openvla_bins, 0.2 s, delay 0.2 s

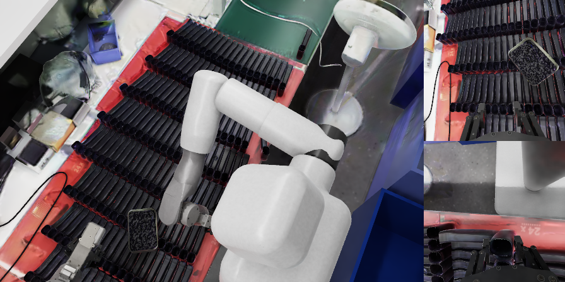R 29 249 1300, 42 27 86, -34 93 -13, 37. L -320 274 1107, 6 -24 97, 87 48 7, 42. Camera 1379, 0 -41 -91

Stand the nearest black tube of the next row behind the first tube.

125 86 144 126 126 128 0 128 128 128 128 128 128 148
